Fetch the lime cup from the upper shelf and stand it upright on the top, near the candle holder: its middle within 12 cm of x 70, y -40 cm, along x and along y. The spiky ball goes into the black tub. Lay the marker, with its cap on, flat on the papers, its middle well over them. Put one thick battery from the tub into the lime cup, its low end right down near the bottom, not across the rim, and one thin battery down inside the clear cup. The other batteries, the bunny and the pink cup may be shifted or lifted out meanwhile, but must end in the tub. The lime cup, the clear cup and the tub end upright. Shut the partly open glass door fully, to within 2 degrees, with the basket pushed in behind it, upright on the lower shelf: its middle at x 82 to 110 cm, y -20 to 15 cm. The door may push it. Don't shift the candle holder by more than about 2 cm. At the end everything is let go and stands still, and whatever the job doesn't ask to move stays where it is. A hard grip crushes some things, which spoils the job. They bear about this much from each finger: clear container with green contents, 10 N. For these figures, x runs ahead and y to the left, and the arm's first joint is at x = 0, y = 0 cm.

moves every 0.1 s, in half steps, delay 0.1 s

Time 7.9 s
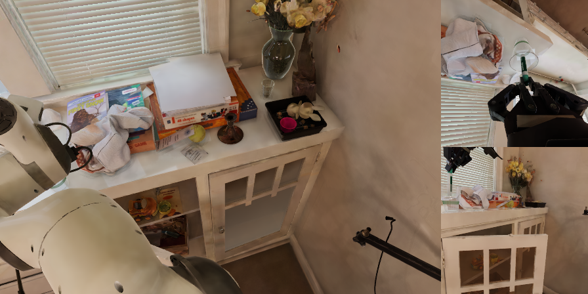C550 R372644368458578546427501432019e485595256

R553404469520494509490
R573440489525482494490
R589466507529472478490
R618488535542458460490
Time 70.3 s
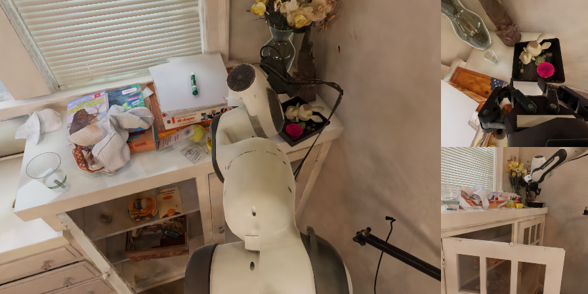C550 R544664428536577553559525424068e515603276

hold
hold
hold
R505504502497500501460
R508510506497500503460
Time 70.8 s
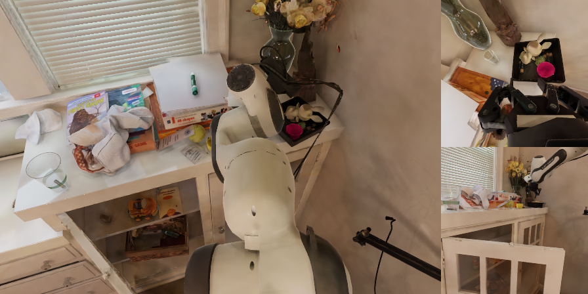C550 R544664428536577553559525424064e515603277

R514522513496500505460
R519534522495500506469
R522546529494500508480
R523554537493500510490
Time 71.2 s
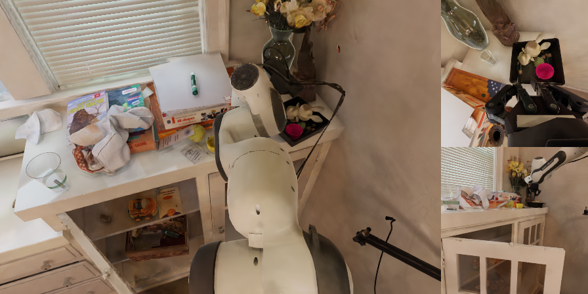C550 R547667429536578551559524423028e517606279

R518554543494500508500
R513552545497500507500
R505546548
R500544548
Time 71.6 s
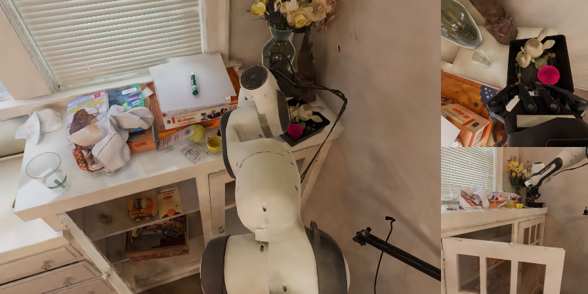C550 R551676434535581548557522421023e520615285

R497536545
R495530540
R493520530
R491510520
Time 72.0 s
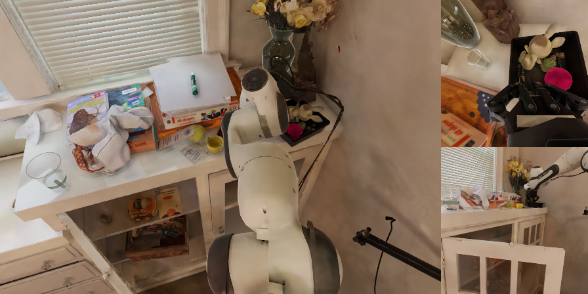C550 R552680438535581548557522421023e521623288

R490502513
R490500509
R489500506
R489502506
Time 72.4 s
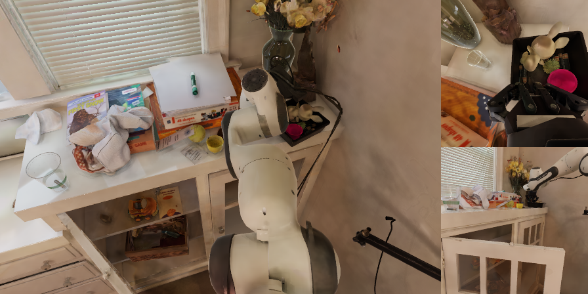C550 R552681439535581548557523421023e522626290

R491502505
R495502502
hold
hold
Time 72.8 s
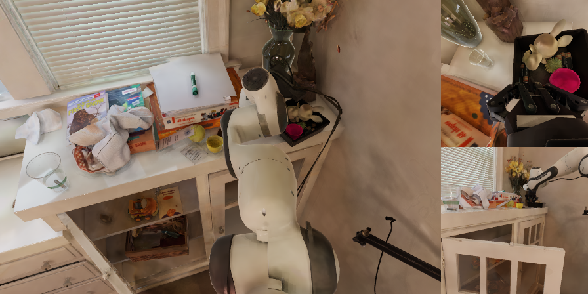C550 R551681440533581548557524421023e522627290

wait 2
R502504501
R504508502
R508512501
R509514504
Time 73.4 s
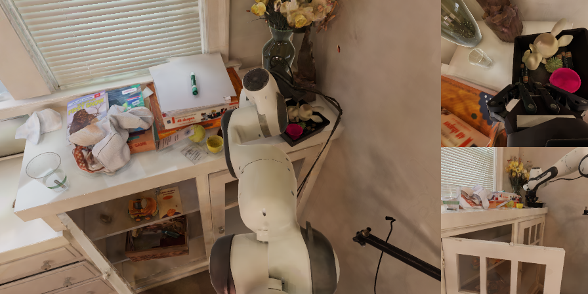C550 R551682440533581548557524421023e522627290

R511514505
R510514507
R510512507
R510512507
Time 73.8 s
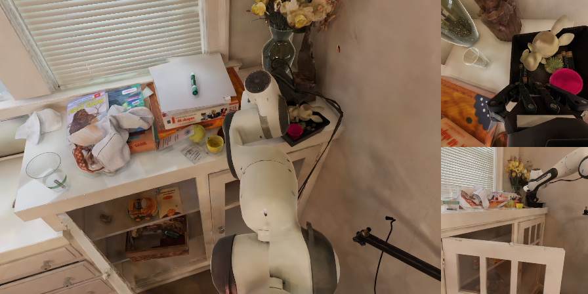C550 R553685440533582547557523421023e523629291

R506506507
R503502508
R501500507
R499500506
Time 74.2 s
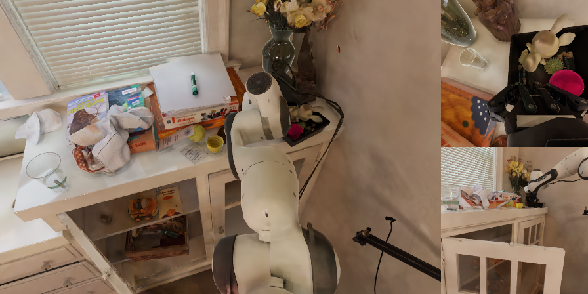C550 R554686440533582547557523421023e523629291

R499500506
R499500506
R499500506
R499500506
R498500504
hold
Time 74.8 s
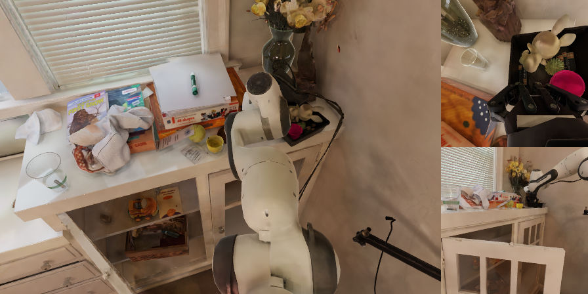C550 R554685441533581548557524421023e523630291

hold
R500500500500498500477
R500500500500498500477
R501500498500500500481
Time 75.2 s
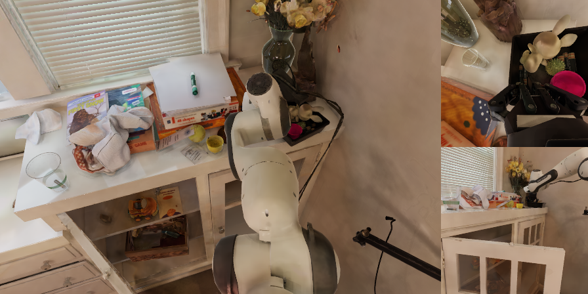C550 R554685441532581549558524422013e523630291

R502500496500500500487
R502500496500500500487
R502500496500500500487
hold
hold
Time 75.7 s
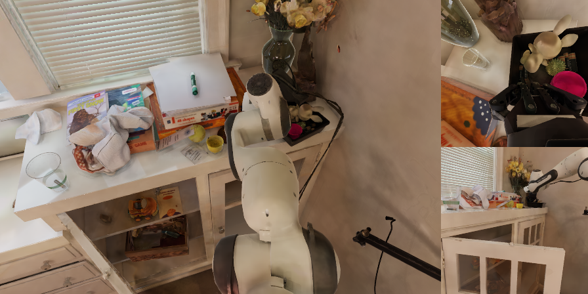C550 R554685441532581549558524422013e524630291

R500500496
R500500496
R500500496
R500500496
R500500496
R500500496
R500500496
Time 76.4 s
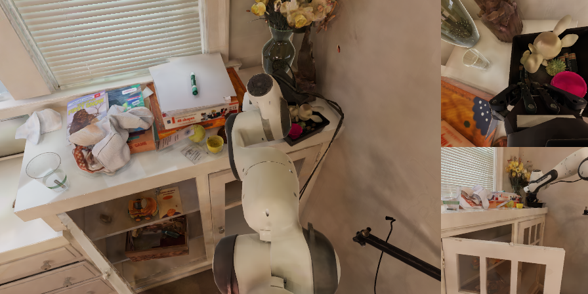C550 R554685441532581550558525422013e524630291

R500500496
R500500496
hold
hold
